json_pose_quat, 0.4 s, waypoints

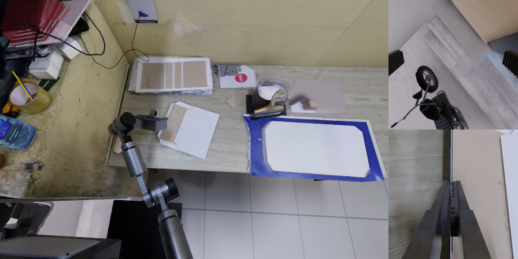R 589 -179 37, 49 -42 -76, -28 -91 32, 2. L 339 477 339, 31 0 -95, -63 -74 -21, 92. Camera 216 -367 886, 35 4 -94, 4 -100 -2
{"right": {"position": [0.589, -0.179, 0.037], "rotation": [0.199, 0.935, -0.088, 0.281], "gripper": 0.002}, "left": {"position": [0.339, 0.477, 0.339], "rotation": [0.058, -0.922, 0.353, -0.148], "gripper": 0.092}}

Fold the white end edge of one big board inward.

{"right": {"position": [0.518, -0.164, 0.042], "rotation": [0.070, 0.948, -0.071, 0.302], "gripper": 0.000}}
